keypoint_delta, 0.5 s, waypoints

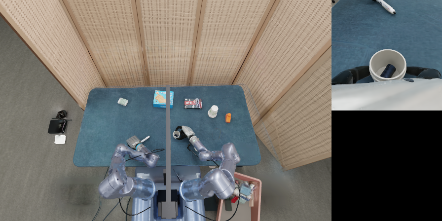R 74 1292 488, -82 56 -10, -12 0 99, 50, tips -4 93 122, -15 135 139, -23 79 97, -35 84 75, -51 82 66. L -229 1312 417, 11 99 8, -63 1 78, 16, tips -2 94 115, 14 116 138, 21 81 92, 35 87 77, 51 83 66. Camera 1319, -1 88 48, 100 1 0

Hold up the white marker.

R539447493540537502548552463t500500500 L501502498509500490488501516t500501499i500499500
